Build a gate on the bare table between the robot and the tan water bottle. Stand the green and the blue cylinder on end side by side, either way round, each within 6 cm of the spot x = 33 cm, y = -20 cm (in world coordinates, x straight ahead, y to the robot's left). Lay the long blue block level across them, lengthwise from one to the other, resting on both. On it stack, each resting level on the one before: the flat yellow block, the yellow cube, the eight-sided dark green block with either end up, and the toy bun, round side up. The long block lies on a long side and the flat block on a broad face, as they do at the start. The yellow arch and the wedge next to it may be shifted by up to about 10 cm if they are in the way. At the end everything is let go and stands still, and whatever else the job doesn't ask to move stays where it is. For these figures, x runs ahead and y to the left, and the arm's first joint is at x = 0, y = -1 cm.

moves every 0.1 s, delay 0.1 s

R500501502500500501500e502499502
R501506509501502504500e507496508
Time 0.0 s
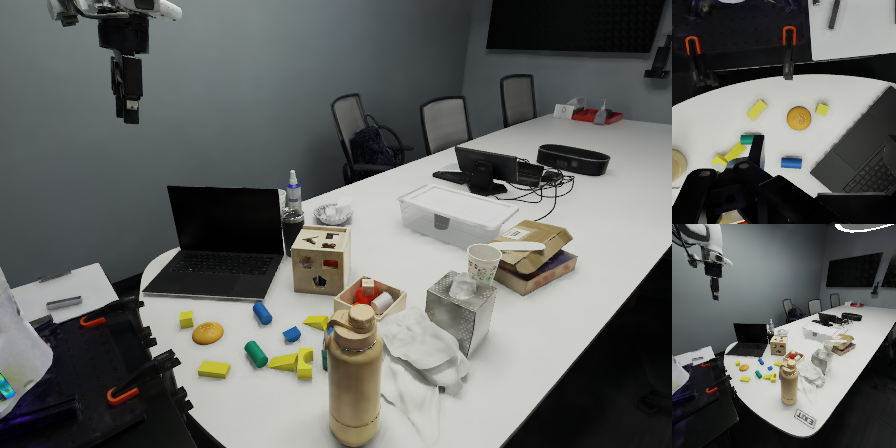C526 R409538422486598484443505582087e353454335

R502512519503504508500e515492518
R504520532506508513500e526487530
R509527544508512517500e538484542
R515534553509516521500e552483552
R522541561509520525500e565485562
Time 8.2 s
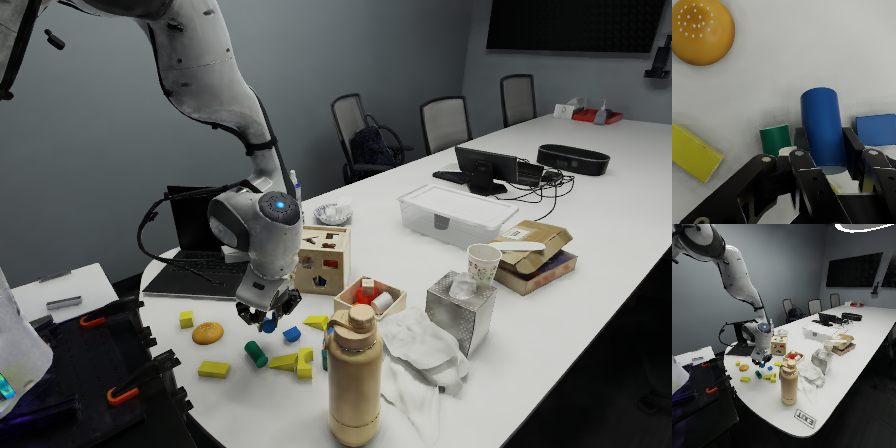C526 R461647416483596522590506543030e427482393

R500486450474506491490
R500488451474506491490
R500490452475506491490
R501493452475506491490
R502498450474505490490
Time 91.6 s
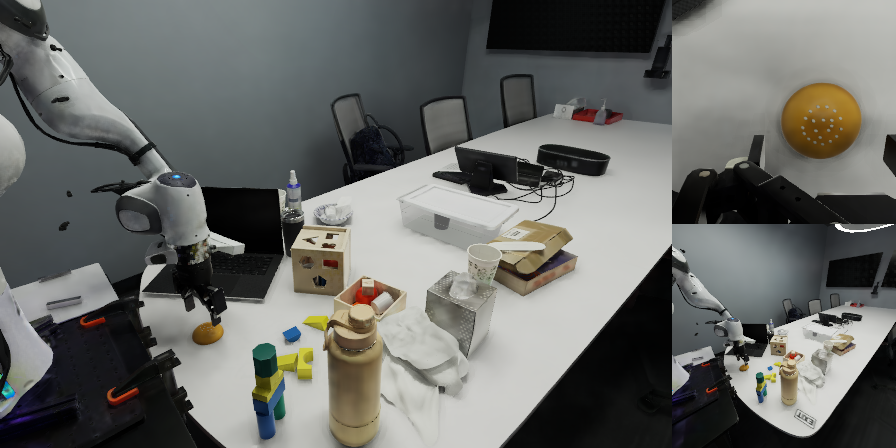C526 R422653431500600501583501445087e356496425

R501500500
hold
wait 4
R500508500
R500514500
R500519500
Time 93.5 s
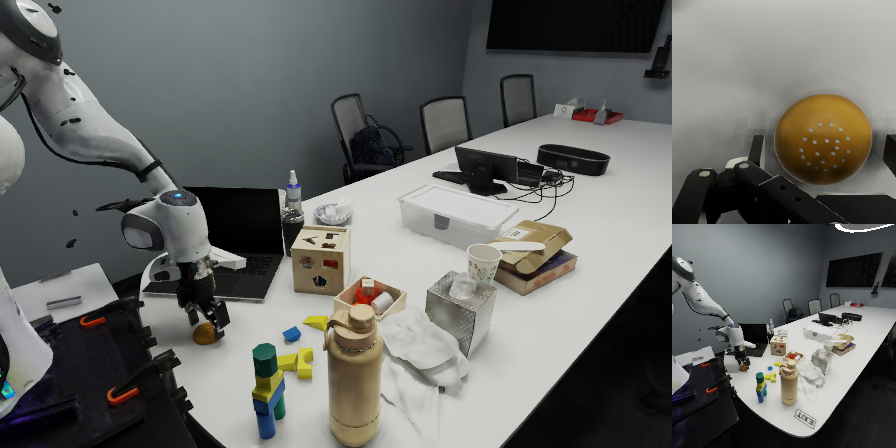C526 R423663430502600500583499445087e356506429

R500503501
R499502501
R499502500
R499502500
R498502500
hold
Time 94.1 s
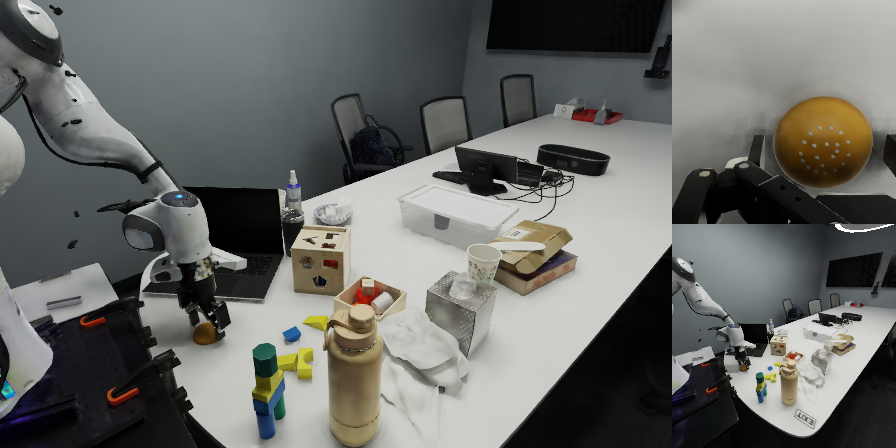C526 R423663431501600500583499445087e357506429

hold
hold
hold
hold
R501499500500500500460
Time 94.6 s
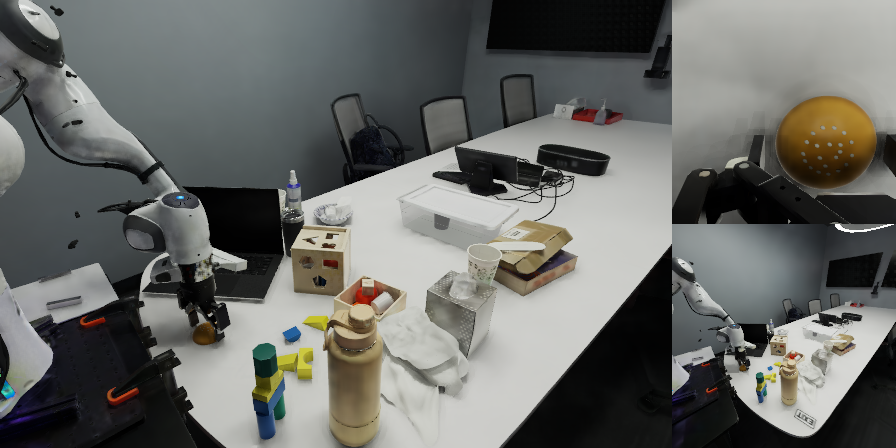C526 R422664431500600500583500445087e357506429

R501499500500500500460
R501499500500500500460
R501499500500500500460
R501499500500500500460
R501499500500500500460
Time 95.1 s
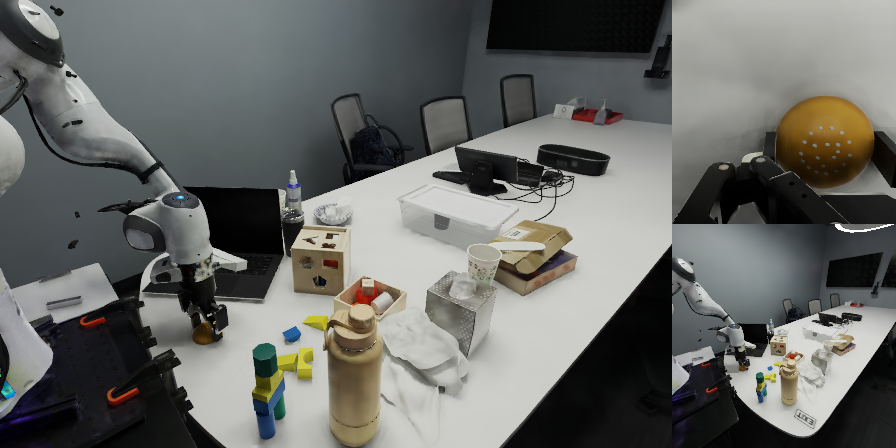C526 R422664431500600500583500445072e357506429

R501499500500500500460
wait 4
R499477499
R499455499
R501433495500506501490
R498417491500514501490
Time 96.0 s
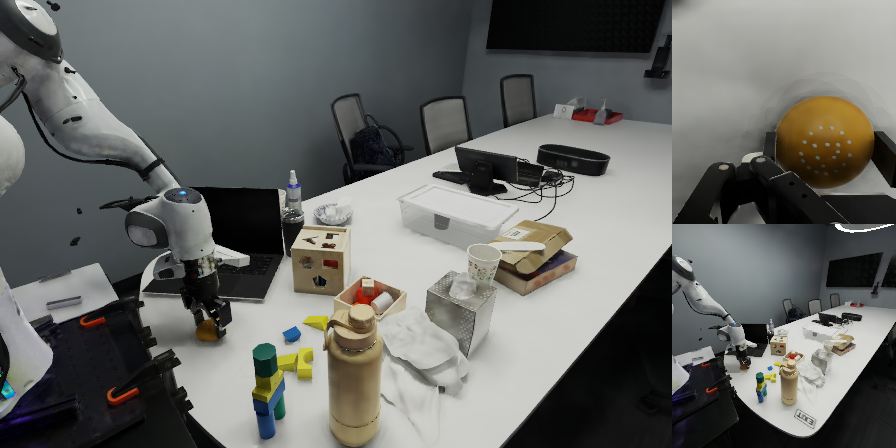C526 R426657431502600500584498445072e357500426

R501413479501520502490
R504415468501522502490e528406442
R511425456501523502490e535415440
R516434451502524503490
R516448454503521503490
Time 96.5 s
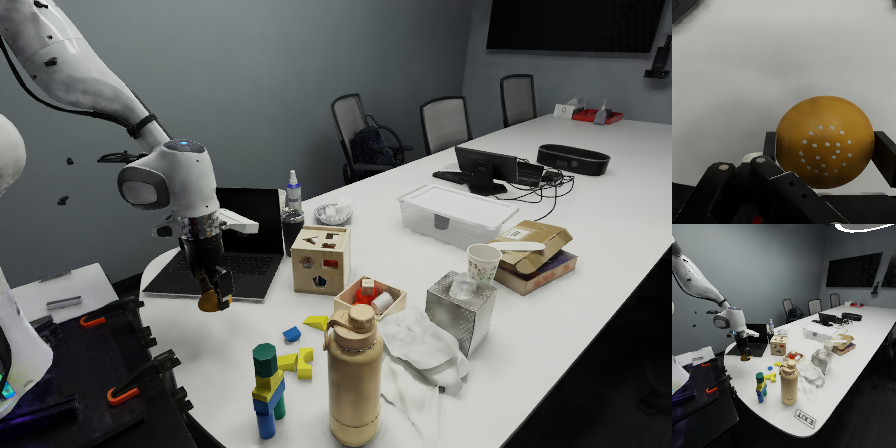C526 R436631420502600498568497427072e362479415

R514459460503519502490
R512468466502516501490
R506478478501512501490
R508481479501511500490
R512483477501512500490
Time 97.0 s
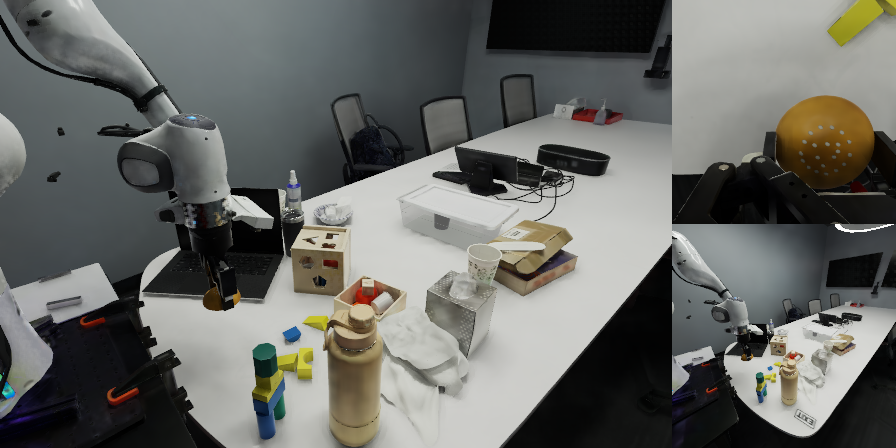C526 R444619405500600499554499416072e371467404

R517482473501513500490
R513486479501511500490
R514488479502512501490
R516489477502513501490
R521489472501514501490
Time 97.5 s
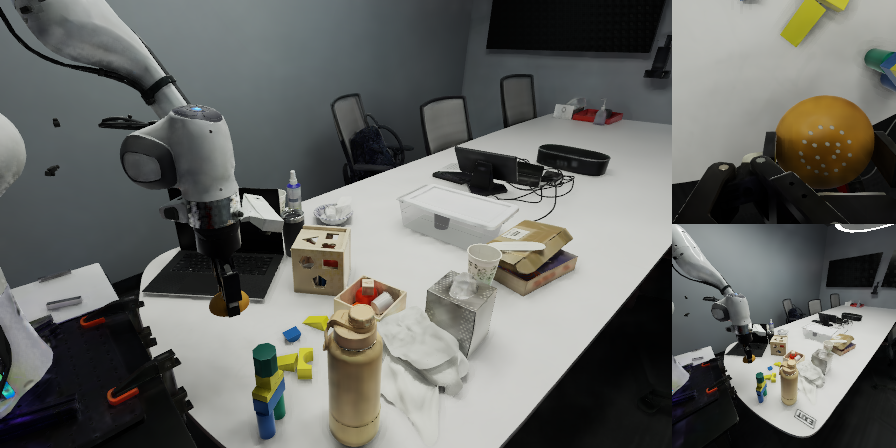C526 R452614394501600499542499409072e374464401

R518491478501511501490
R521494476501512501490
R524495476501512500490
R528495474501513500490e522505505
R527495479500511500490e519506506
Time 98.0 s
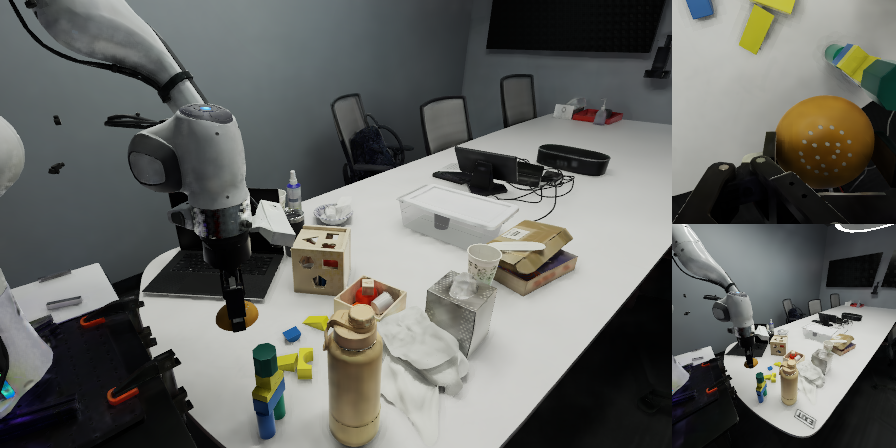C526 R459613382500600500528500404072e381464401

R526500482500509500490
R523504485499507500490
R520507488499506500490
R517508491499505499490
R515507494499504499490
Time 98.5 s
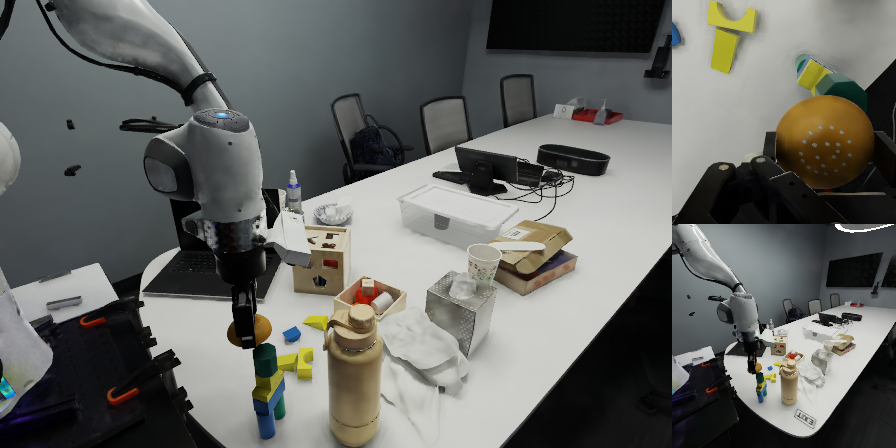C526 R465614374499600500517501401072e388466402

R514506497499503499490
R513506498
R513505498500503499490
R512505498500503499490
R512505498500503499490
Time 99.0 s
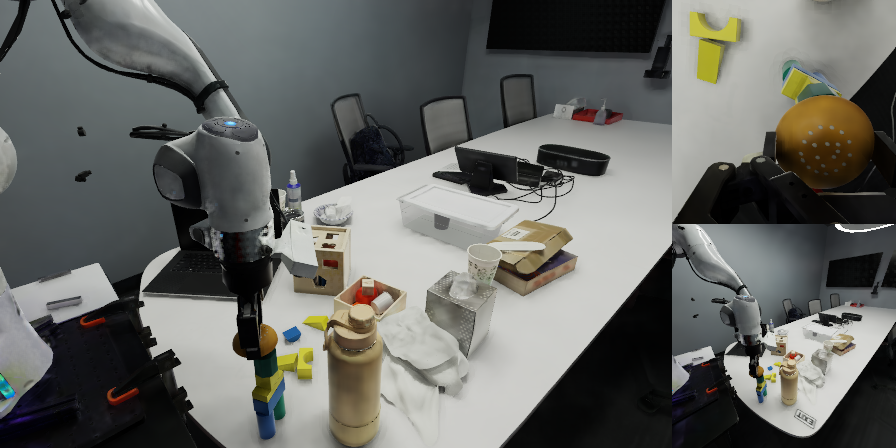C526 R467616371499600500513500401072e392468404

R511504501
R509503503
R508502504
R507501505
R506501505
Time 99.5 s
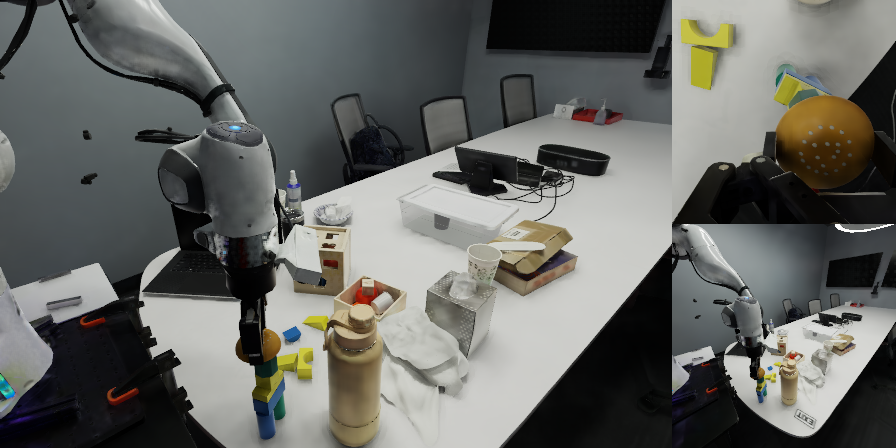C526 R469616370499600499511500401072e394470405

R506501505
R505501504
R504501502
R502500501
hold
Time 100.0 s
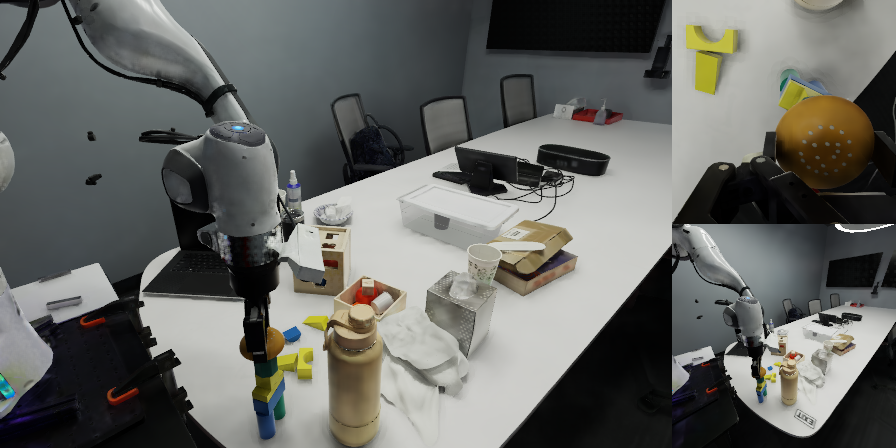C526 R470617371500600500511500401072e395470405

hold
hold
R500503500
R500506500
R500508500
R501508499
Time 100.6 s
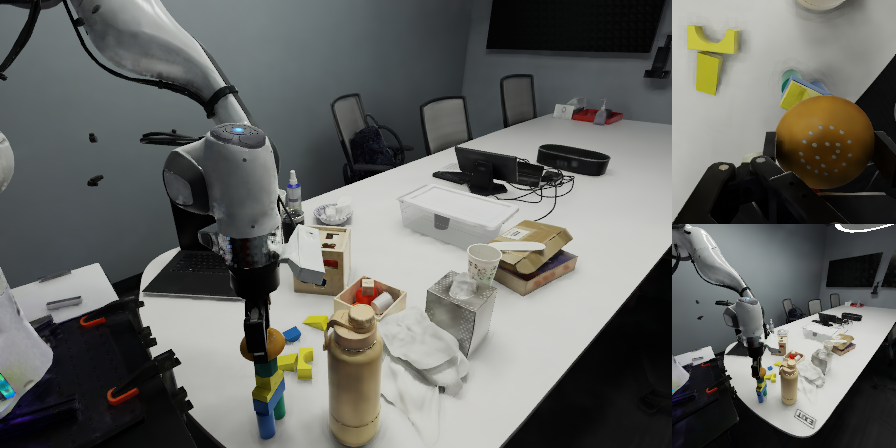C526 R470618372499600501511501401072e395471406

R501506498
R502503498
R502501498
R502500499
hold
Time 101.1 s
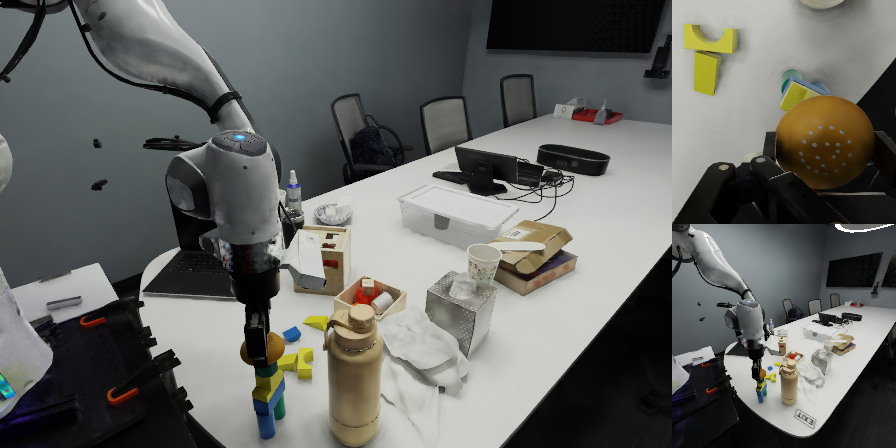C526 R470619372499600500511500401072e396472406

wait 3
R501499499500500499516
R501499499500500499516
R500476499500500499516
R499452500500500500510
R496432502
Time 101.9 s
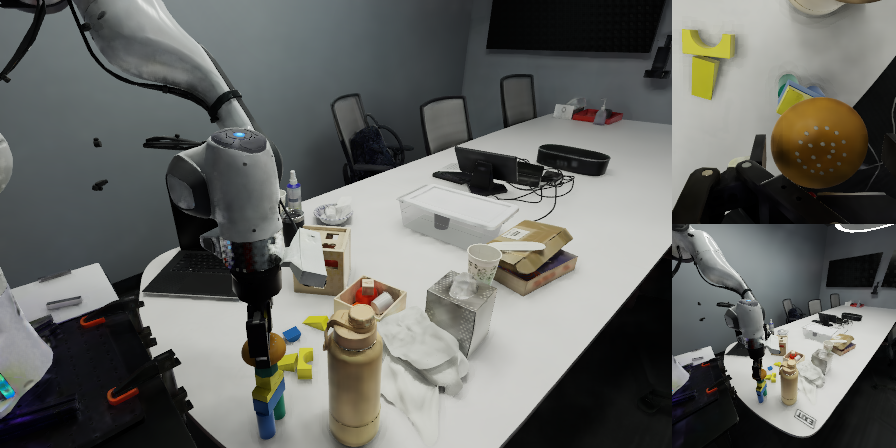C526 R474611369503600497513496401088e391470405

R487424509503501502500
R480449511504502504500
R479475508503502504500
R480495504502503505500
R483501501501503505500
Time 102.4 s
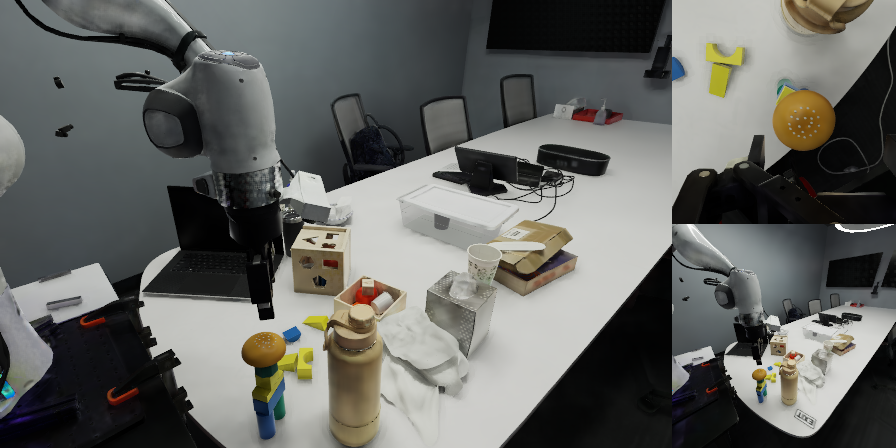C526 R473596371504600499513499401088e378464401

R486501501501503505500e496497496
R488499502501502504500e496497496
R491499503501502503500
R494499503
R497500503
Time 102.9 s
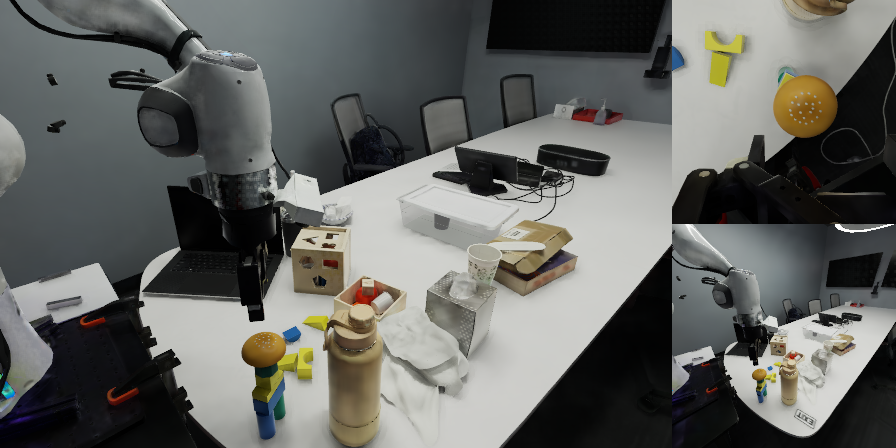C526 R470595371501600500511499401088e377464401

hold
hold
hold
hold
hold
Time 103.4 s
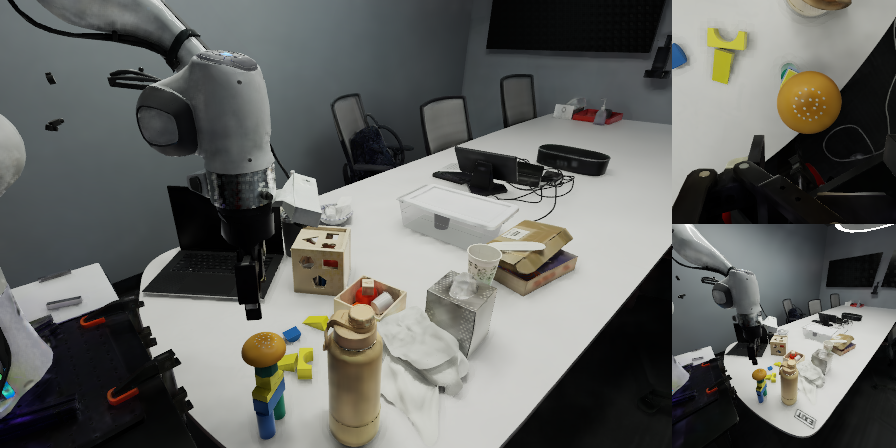C526 R470596372500600500511500401088e376463400

hold
hold
hold
hold
hold
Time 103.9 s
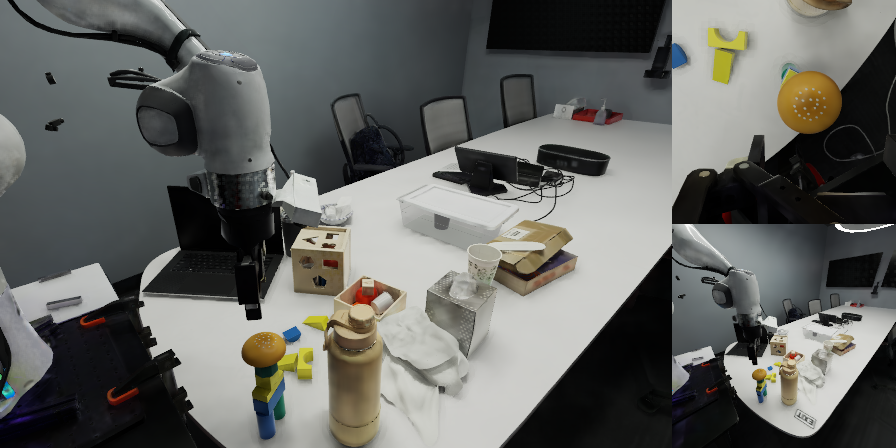C526 R470596372500600500511500401087e376463400

hold
hold
hold
hold
hold
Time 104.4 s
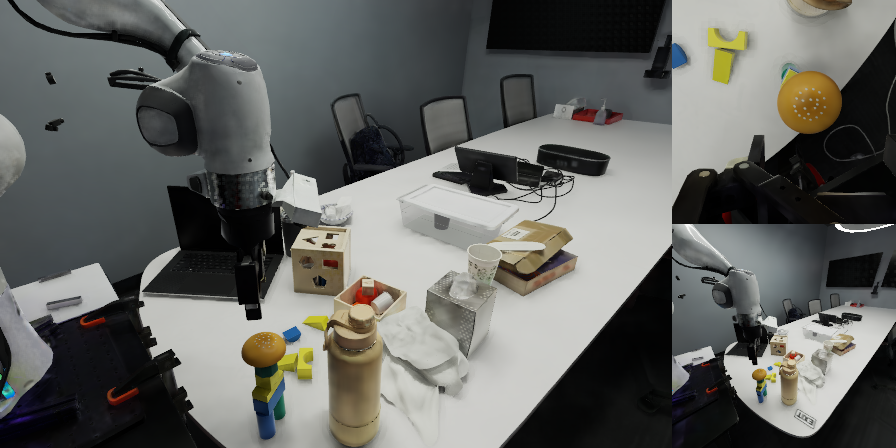C526 R470596372500600500511500401087e376463400

done
